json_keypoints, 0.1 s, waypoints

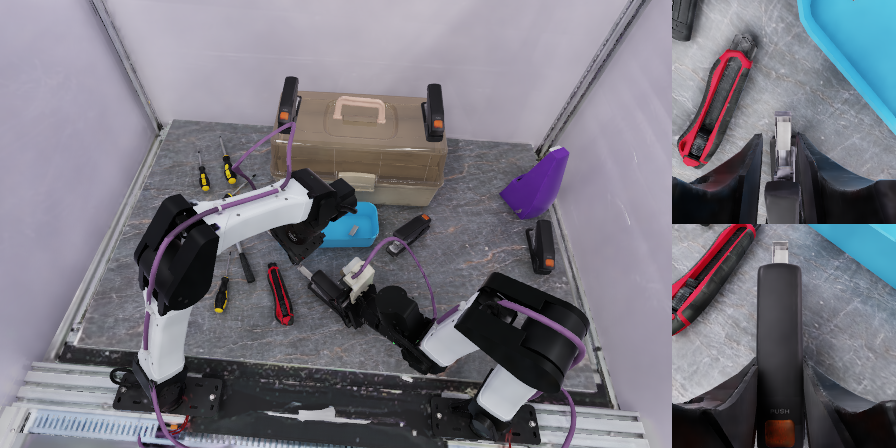R 219 -8 49, 58 75 -32, 79 -61 0, 29. L 295 87 84, 22 37 -90, 78 -62 -7, 23. Camera -127 -19 854, 55 3 -83, 7 -100 1
{"right": {"points": [149.4, -97.4, 87.6, 199.9, 7.2, 48.8, 238.5, -22.9, 48.8]}, "left": {"points": [268.6, 42.5, 192.2, 311.4, 74.2, 82.6, 277.9, 100.5, 85.4]}}

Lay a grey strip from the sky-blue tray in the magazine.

{"right": {"points": [149.2, -96.8, 88.5, 211.7, -2.0, 48.3, 227.4, -14.5, 48.4]}, "left": {"points": [268.5, 44.2, 196.0, 312.2, 75.2, 86.5, 278.9, 101.4, 88.9]}}
